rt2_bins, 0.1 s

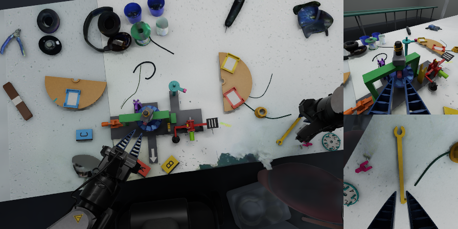R 317 -527 39, 0 -2 -100, 75 66 -2, 18. L 312 43 126, 80 -52 -30, -55 -84 -1, 19. Camera 241 -57 859, 17 -2 -99, -11 -99 0

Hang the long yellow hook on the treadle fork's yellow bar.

0 129 128 126 128 128 128 213 128 128 128 128 128 128 209
